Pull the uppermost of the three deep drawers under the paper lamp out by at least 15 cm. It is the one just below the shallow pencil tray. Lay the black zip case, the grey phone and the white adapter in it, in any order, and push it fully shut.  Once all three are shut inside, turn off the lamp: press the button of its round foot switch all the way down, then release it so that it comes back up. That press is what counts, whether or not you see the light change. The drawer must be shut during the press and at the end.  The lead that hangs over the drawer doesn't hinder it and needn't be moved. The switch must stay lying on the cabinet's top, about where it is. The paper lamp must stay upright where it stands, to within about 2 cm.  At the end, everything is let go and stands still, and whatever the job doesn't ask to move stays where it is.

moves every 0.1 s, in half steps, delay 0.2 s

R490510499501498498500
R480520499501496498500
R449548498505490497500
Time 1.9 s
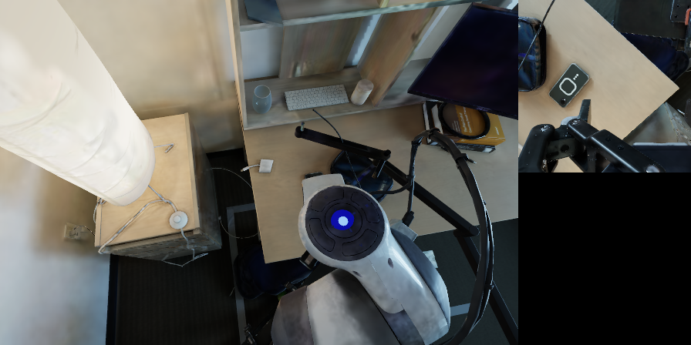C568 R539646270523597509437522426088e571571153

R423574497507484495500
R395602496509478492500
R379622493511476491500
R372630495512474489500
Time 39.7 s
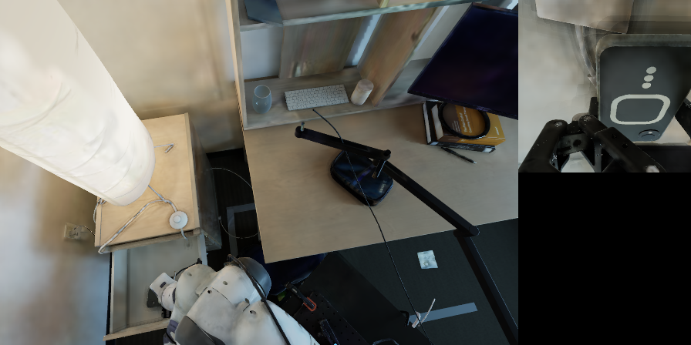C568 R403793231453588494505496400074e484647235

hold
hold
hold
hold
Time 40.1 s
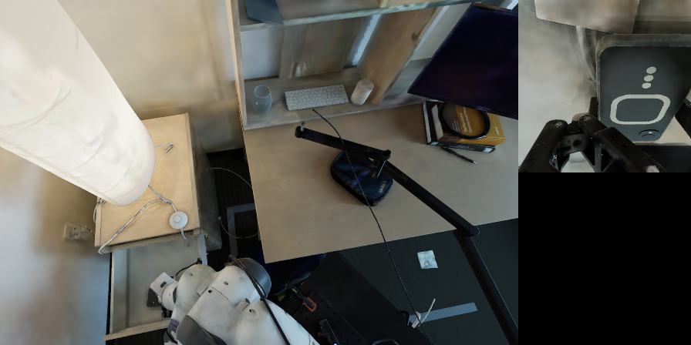C568 R402794231453588495505497400074e484648235

R493494502502500501490
R486492501505500504490
R475492502506500505490
R465490504508498507490
R456494505508498507490
R452496506508498507490
R456502505506500505490
R465508504506500505490
R470508504
R475506505
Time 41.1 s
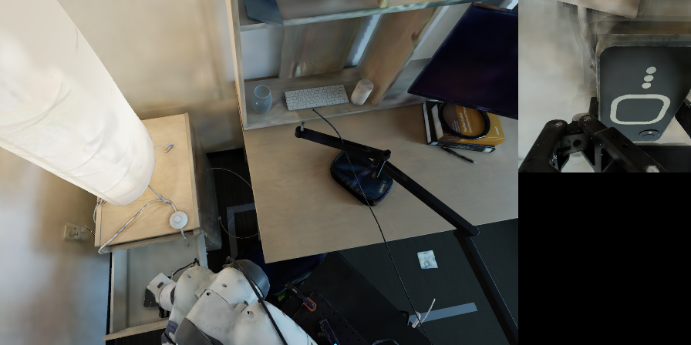C568 R399794231452588495506498400074e483649234

R476502506
R476498506
R476496506
R479496503
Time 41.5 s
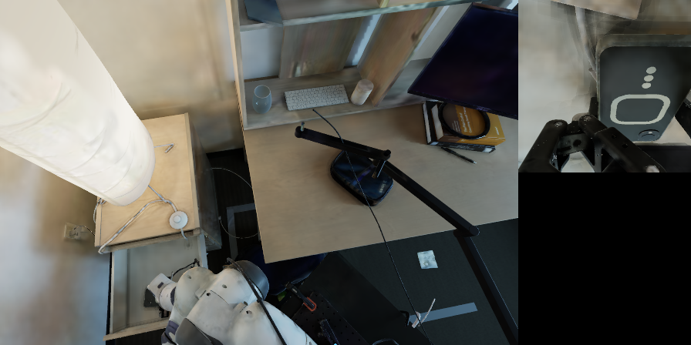C568 R399795231452587495506498400074e483650234

R486498501
R493500502
hold
R503502505
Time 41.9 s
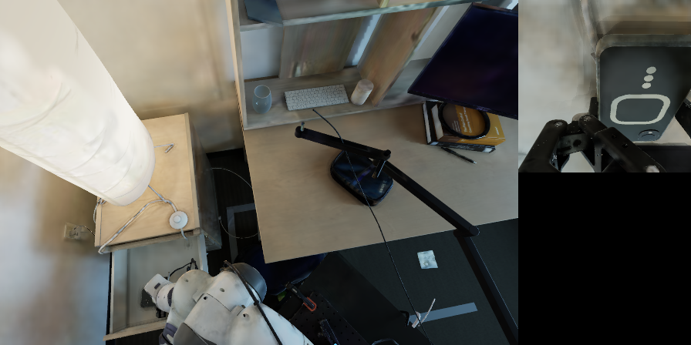C568 R396794231451587497507500400074e482651232

R505500504
hold
hold
hold
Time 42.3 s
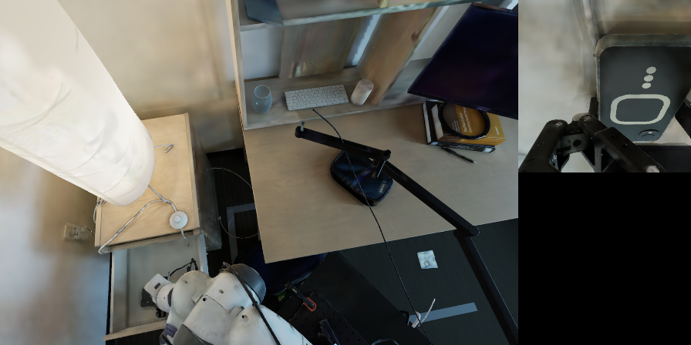C568 R396795232451587497506500400074e482651232

hold
R501484498498500499515
R501468498498500499515
R501436498500500497515
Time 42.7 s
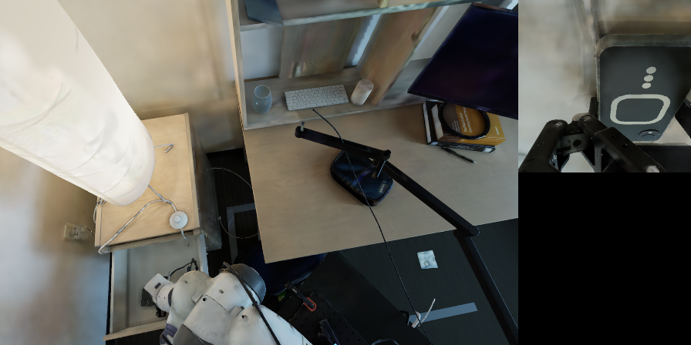C568 R396795232450587498506500400074e482650232

R507404498501502496508
R515374497502504491500
R525354498505506485500
R547332506511506478500
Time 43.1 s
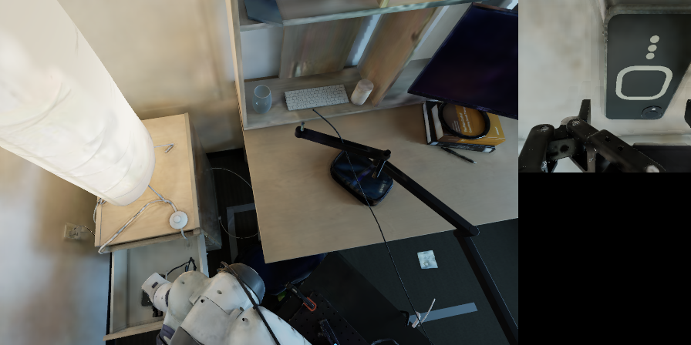C568 R393786233449586500503502400088e481642230

R566318515516506472500
R600318528524500466500
R625322539531496461500
R661350552538490456500
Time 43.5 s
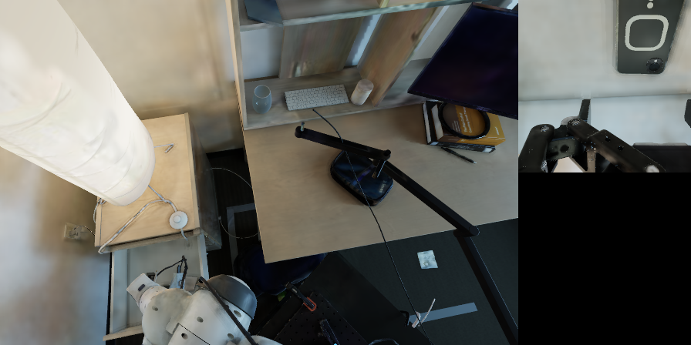C568 R395763237454589509501511401088e479620219

R684374559542486454500
R699402561542480452500
R703420559542476452500
R703434559539476452500
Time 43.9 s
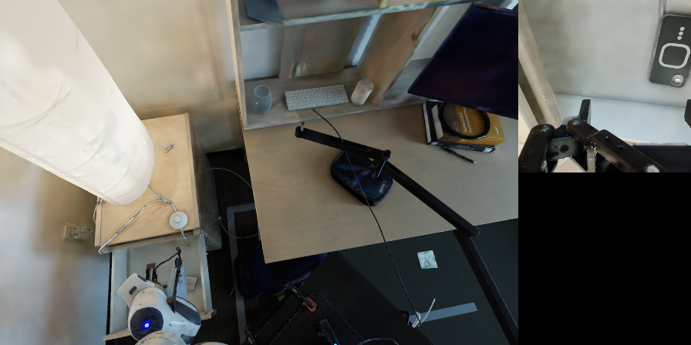C568 R414742249470591529509533406088e481597198

R700440559535476454500
R697448559531476452500
R696452561525478453500
R693458561519480453500
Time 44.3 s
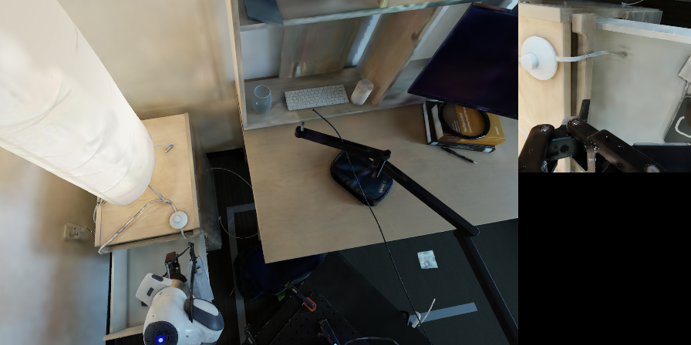C568 R443731262487587548529550418088e485590180

R692462563516482453500
R690472561511482454500
R690478561505484454500
R689486560498488456500
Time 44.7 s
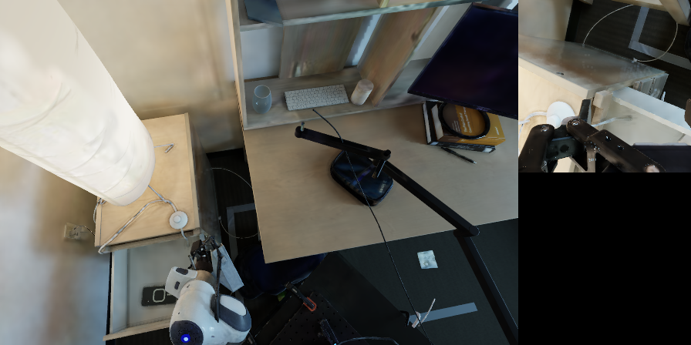C568 R467725272500583556543550425088e487588175

R689490560493492457500
R688498557486496459500
R691506557480500459500
R692510560477504459500
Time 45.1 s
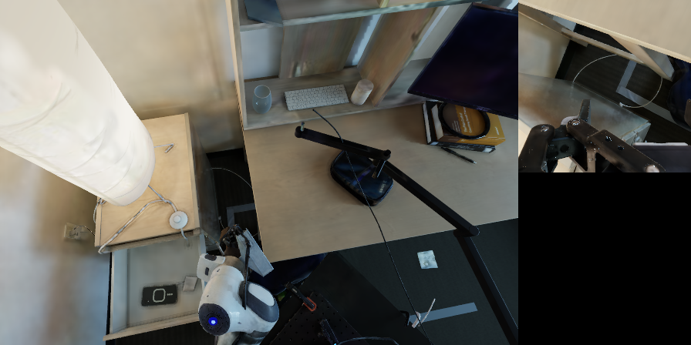C568 R498721283517581556554540426088e487587181

R689512563476506458500
R685510567477506459500
R680508576480506459500
R676504586486504459500
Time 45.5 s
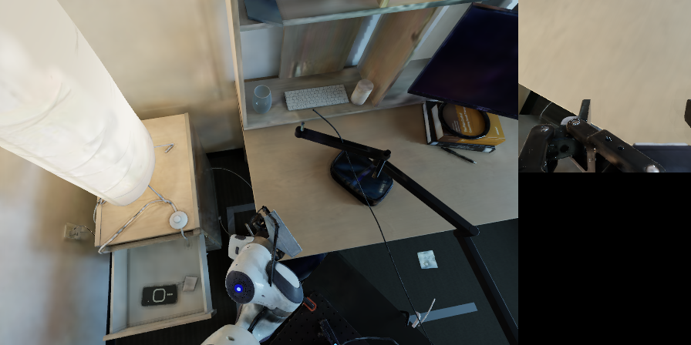C568 R522722291532581548555525421088e487588192

R678504593490504457500
R675502604497502455500
R671502611502502454500
R668502614505496457500
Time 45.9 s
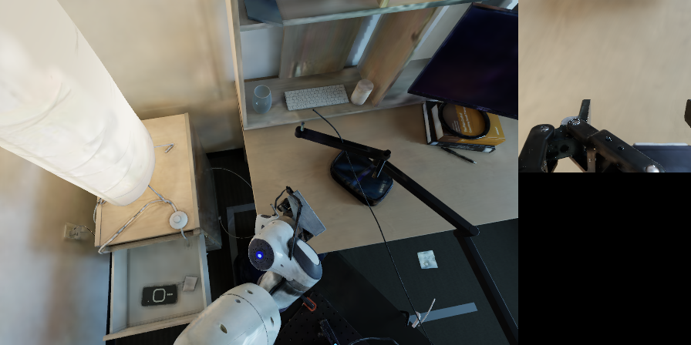C568 R550720305550575544554513417088e485597208

R666504617506492460500
R670506612503486463500
R674504608500484466500
R670504602498480472500
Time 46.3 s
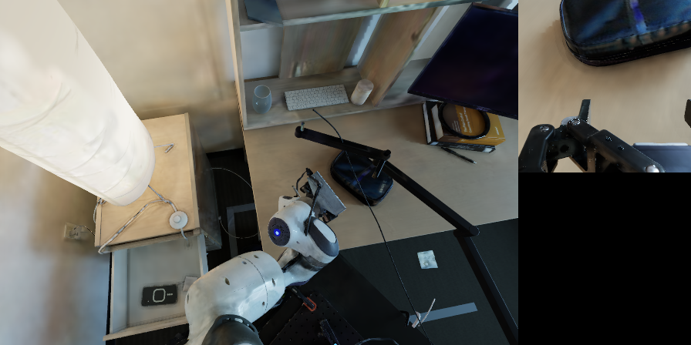C568 R570717320560564549556510418088e483611221

R667500597495480475500
R645500583494480479500
R624502570493482483500
R590508549492486488500
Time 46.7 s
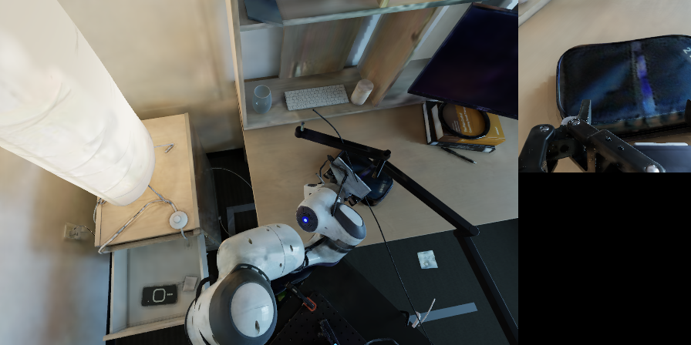C568 R593714334562555556564507423088e489625237

R562512532491488489500
R537516516491492492500
R522518506490494494500e522502517
R514518499488496495500e518494513
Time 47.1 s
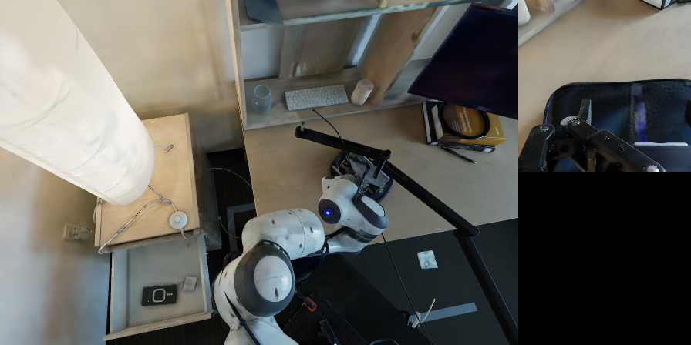C568 R604713341561552560568505427088e496631246

R515518495490498496500
R517520493491500498500
R518520492493500499500
R515518492493500499500
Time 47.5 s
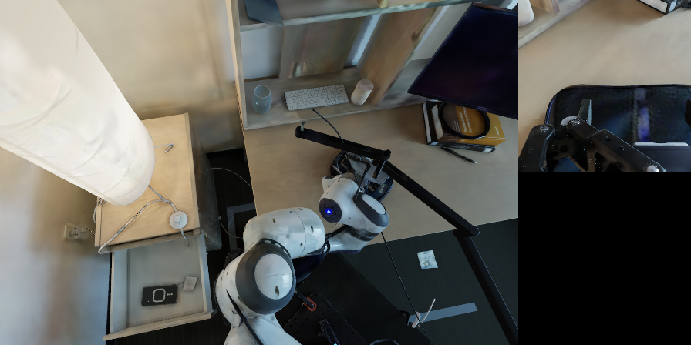C568 R604713342561552560569502428088e497632247

R511514496
R504508498
hold
hold
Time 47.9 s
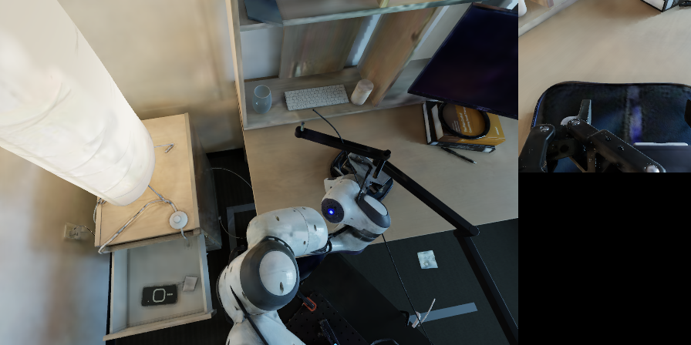C568 R606715341561553559569499428088e498633248

R496498499
hold
hold
hold
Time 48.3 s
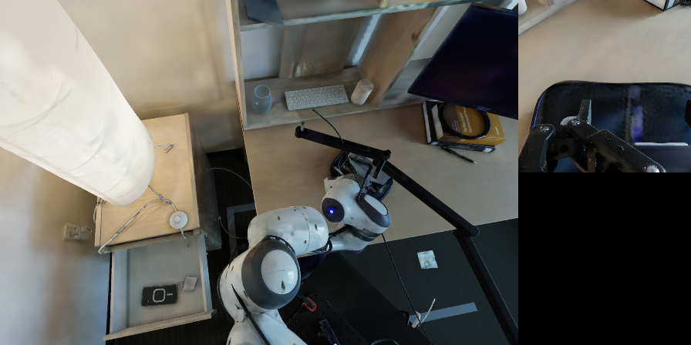C568 R606715341561553559570500428088e499633248

R500500497
R501500496
R501502496
R501500496
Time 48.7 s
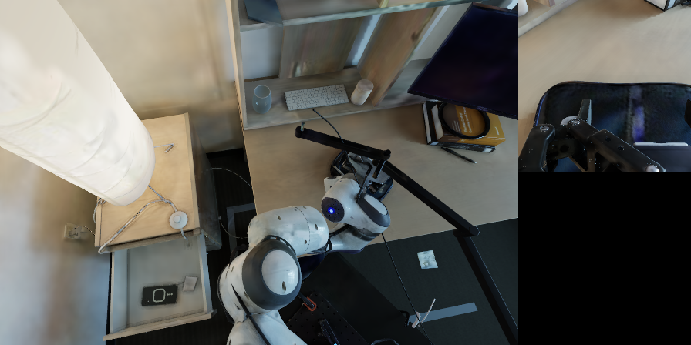C568 R605715341561553559569500428088e499632248

R501500496
hold
hold
hold
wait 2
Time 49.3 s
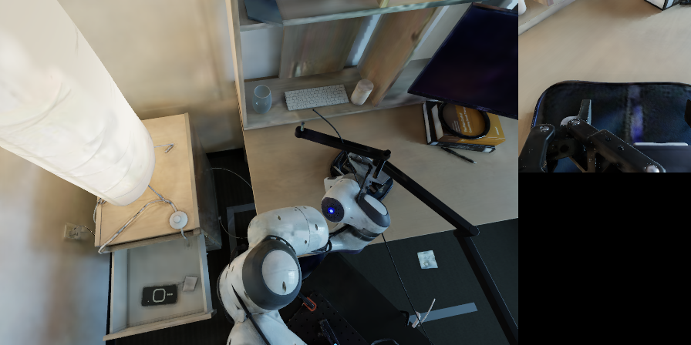C568 R606715341561553558569500428088e499632248

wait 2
R506502508
R517502517
R540508540
R563512562
R581518583
R590522594
R588526594500496500500
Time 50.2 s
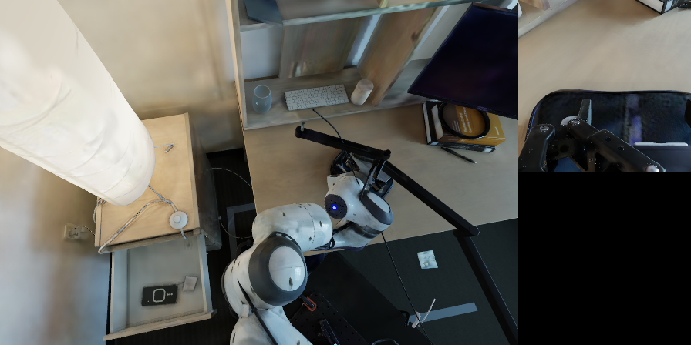C568 R612715345562553558568500427088e505632251

R580528591
R565540580
R552552571
R534568553
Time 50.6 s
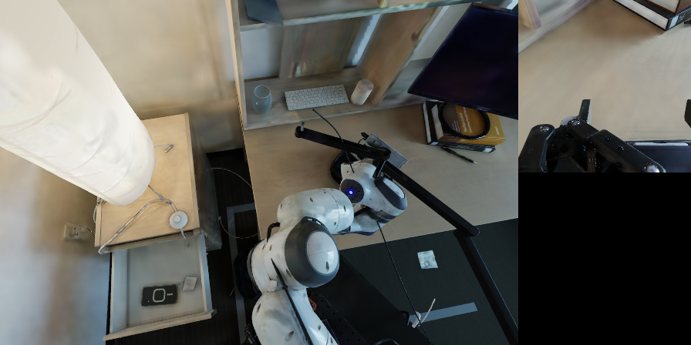C568 R626715357562552558568501427088e519634259

R518580537
R509590523
R505594515
R505588512
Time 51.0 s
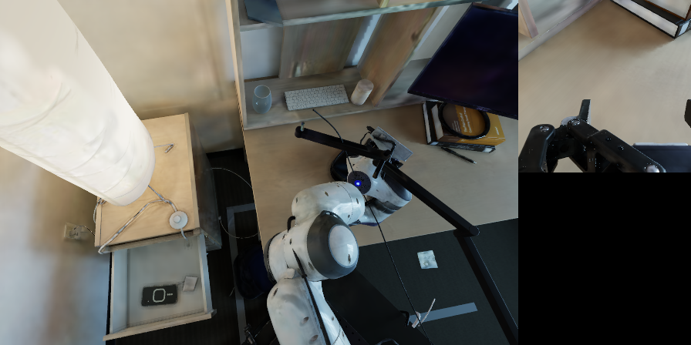C568 R629720362561553559569500428088e525637261

R506580511
R500564503
R494552495
R480544477502502504500
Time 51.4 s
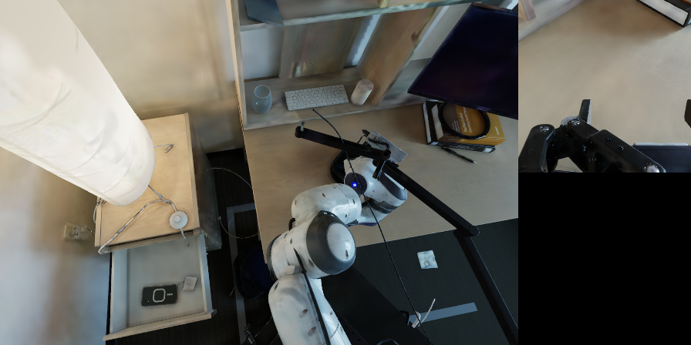C568 R629726363561553559570499428088e526642261

R463538463498504509500
R443536435490508515500e469444489
R424534411482512524500
R411528392475518532500
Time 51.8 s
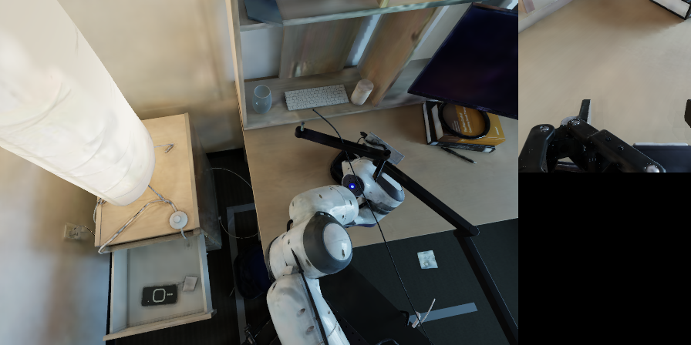C568 R626729361561555558569499428088e525639261

R401520380471520536500
R386522372469520539500
R380522367469520539500
R377522367470520538500
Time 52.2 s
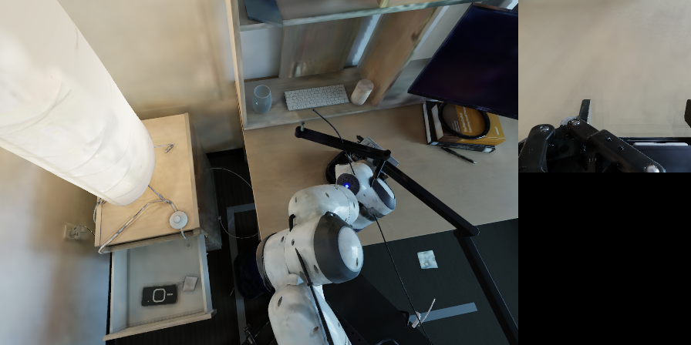C568 R615730349557567547562501422088e524623257

R378522368473522535500
R381522371475522532500
R383522372478522529500
R386522375481522526500
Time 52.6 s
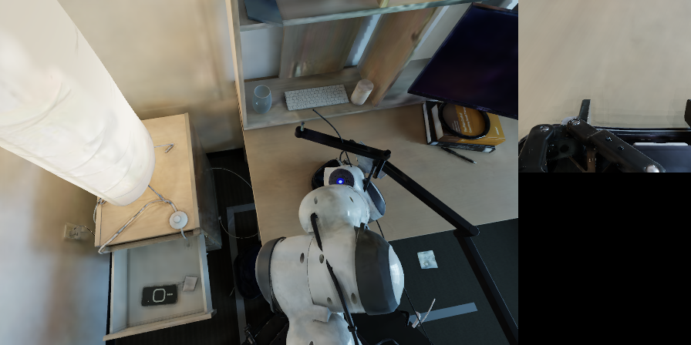C568 R598730336549581533554501416088e525602249

R389520380483524522500e506428444
R391520385489528519500
R393518392490530518500
R393516397492530512500
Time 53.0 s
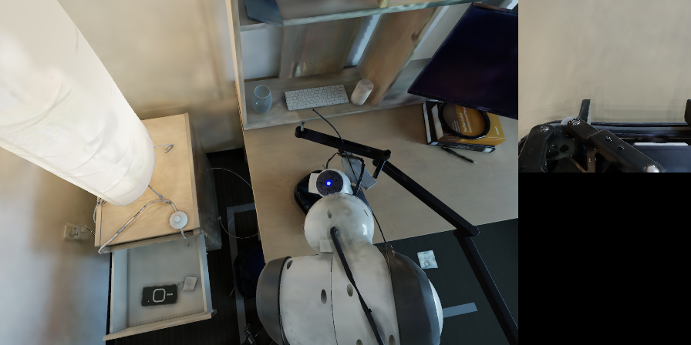C568 R580731322540589523548501412088e526591241

R395514401494530510500
R394514408495530509500
R394514411495532506500
R396512418497532503500
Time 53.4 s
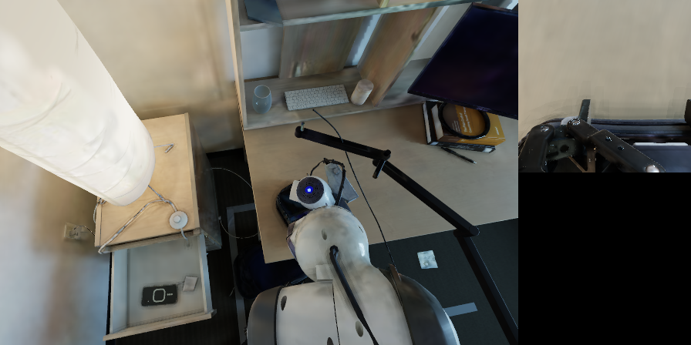C568 R561731311536592517540501408088e522584233

R395512425499532502500
R404512433500532500500e465490464
R415510442500530500500e471494470
R443510456501526498500
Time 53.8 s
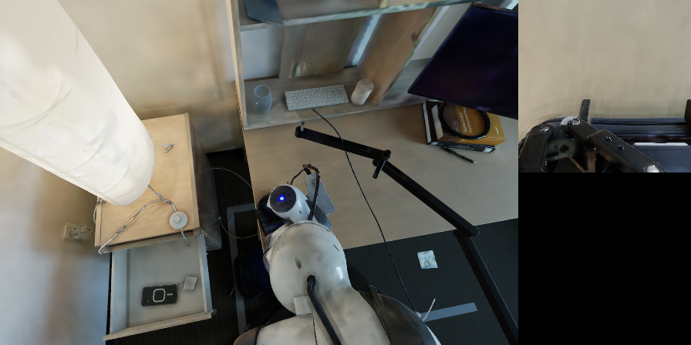C568 R542732301535593511532500405088e518581226

R467508468501524498500
R493510478501520498500
R507512485501518496500
R518512489501516496500
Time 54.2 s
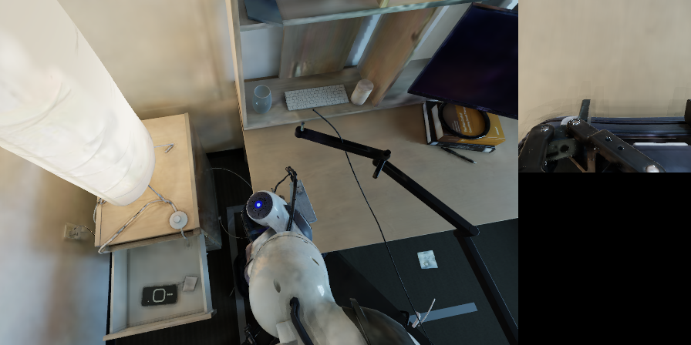C568 R531732297535593509527500404088e515579222

R519512490501516496500
R518512492503514497500
R518512492503514497500
R521496494501512496500
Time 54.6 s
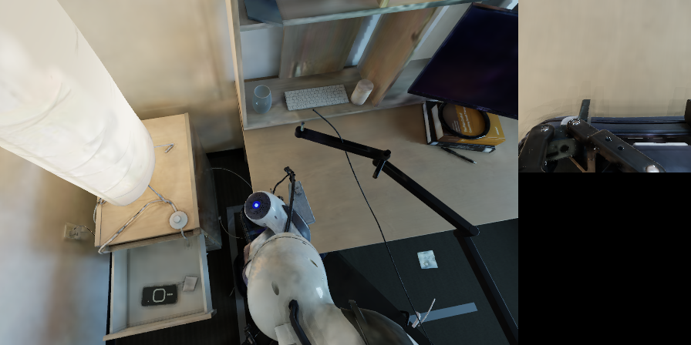C568 R531732296535593509525500403088e515579222

R521480497501508496500
R520450504
R518424507
R496418502
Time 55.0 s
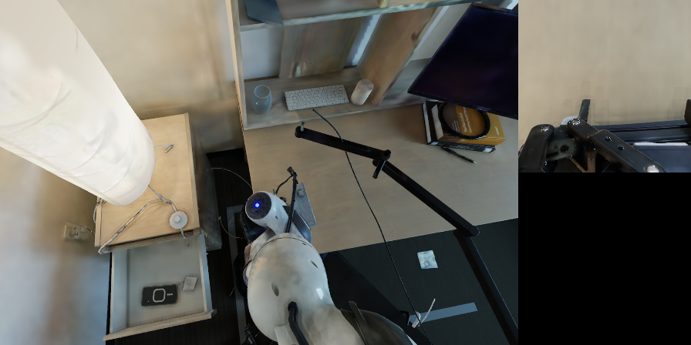C568 R534731295537593507520499402088e516578220

R474422496
R434432485
R403442477
R396450479
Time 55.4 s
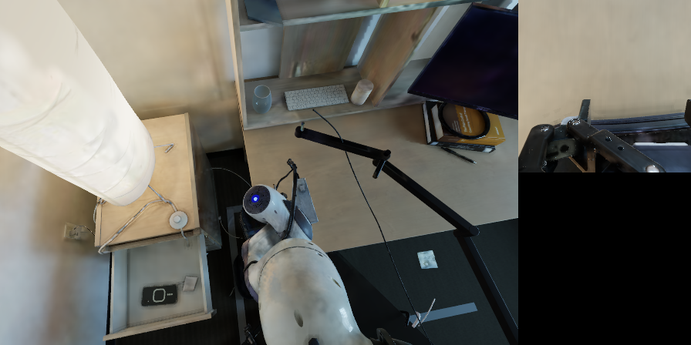C568 R530720295536593506519499402088e520573214

R400456485
R429464497
R452472506
R480480514
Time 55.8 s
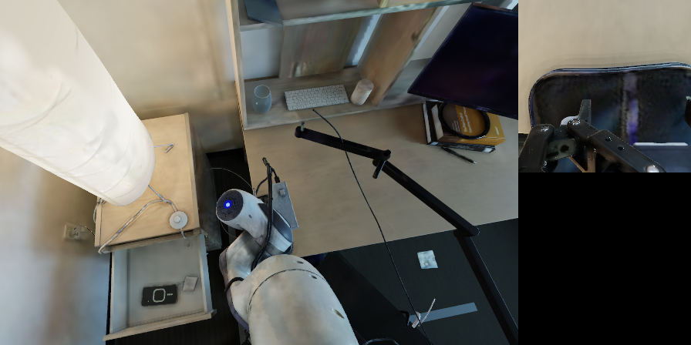C568 R514715289536593506520499402088e522570209

R496486517
R501490517
R503492515
R503494515
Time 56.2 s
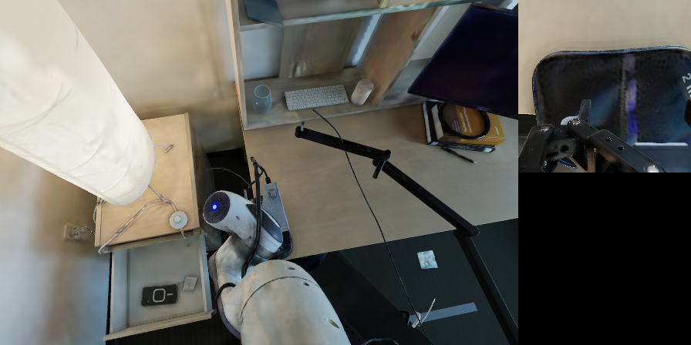C568 R511713289536593506520499402088e522570208

R505496512
R505498510
R508500507
R505502504
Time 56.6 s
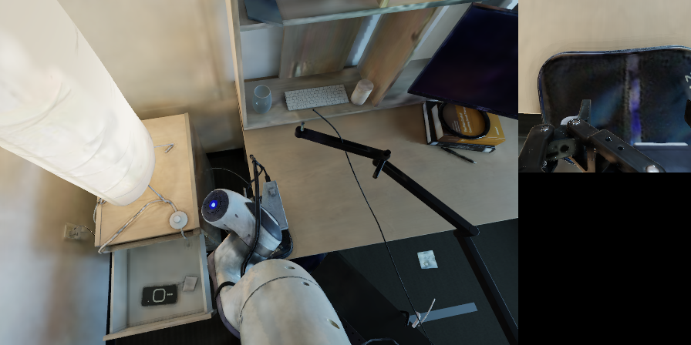C568 R510712290536593507519500402088e522570208

R503502503
hold
hold
hold
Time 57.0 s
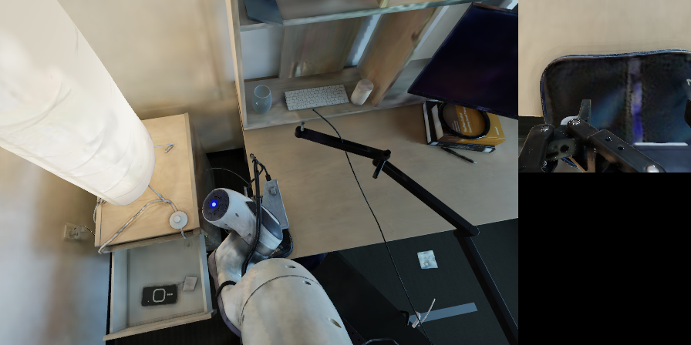C568 R511712291537593508519500402088e522570208

R486502501504504498500
R470502501510510495500
R439504503525522487500
R411508502538530477500
R398516502552538471500
R395524502561544466500
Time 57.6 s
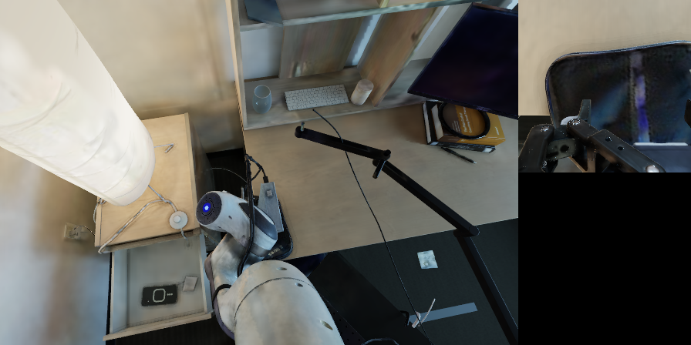C568 R506711291541590512510509401088e517571206

R412532504568546464500
R428536507571544464500
R444538510575544465500
R454536513578542465500
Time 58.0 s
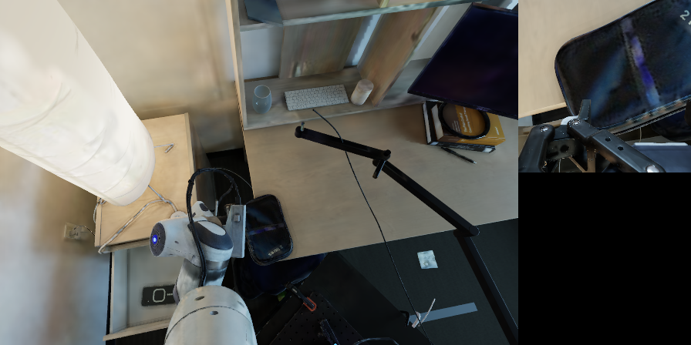C568 R491714288558577526491537408088e500580201

R461538511581542464500
R464540508581542467500
R467544501581540467500e385682459
R470548498581540467500e401694470
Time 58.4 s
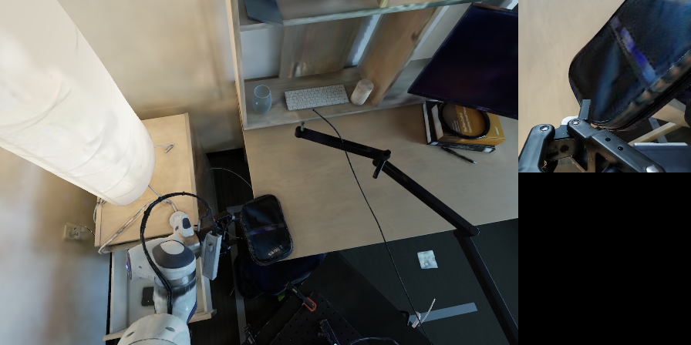C568 R486719287577553536482571432088e481597195

R474552493577538469500
R478554492575536472500
R495552493563530476500
R510548495554526480500
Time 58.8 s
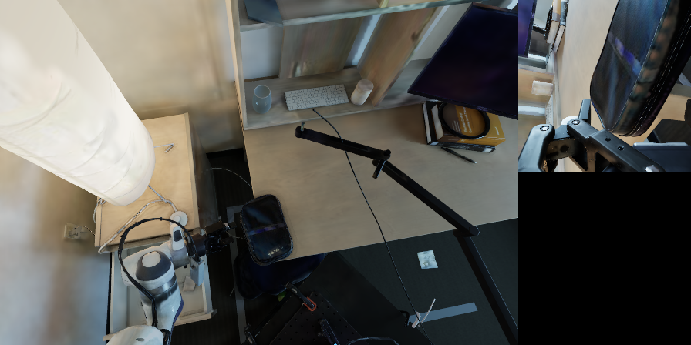C568 R483724285590525535486594470088e469620191

R544540504539520486500
R569528512528516492500
R576518516515512497500
R573508513507510501500
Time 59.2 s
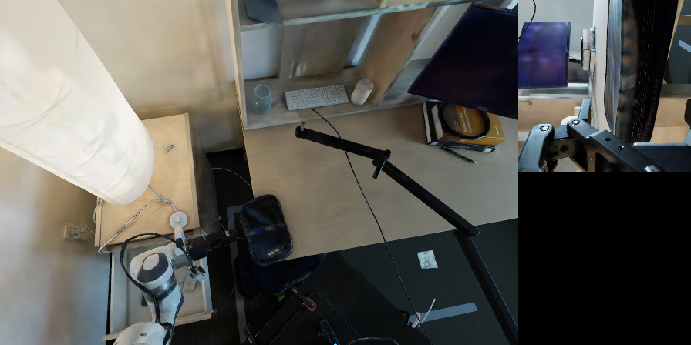C568 R488729285595507531494600495088e465637191

R559506508503506505500
R547506504499504507500
R530508499498502509500
R518508494498502509500
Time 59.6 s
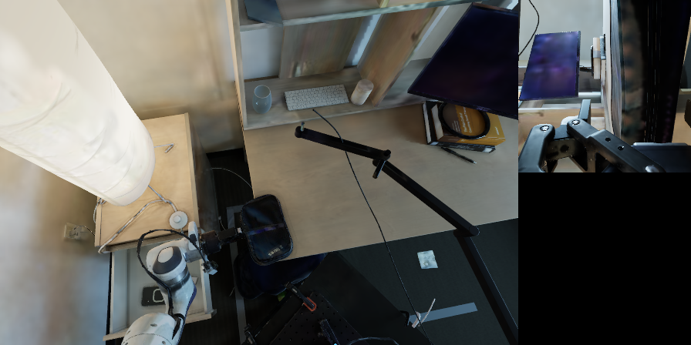C568 R498729288596503528497600499088e465640193

R509506492498502509500
R505504491498502509500
R504504490496502507500
R504504490496502507500
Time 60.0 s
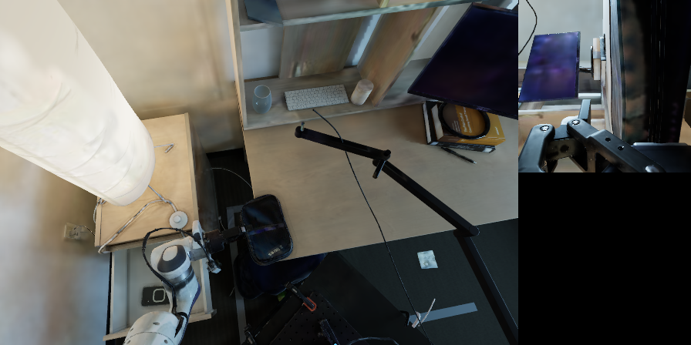C568 R499730289596503528497600499088e465640193

R504502490498502506500
R502500491
R501498493
hold
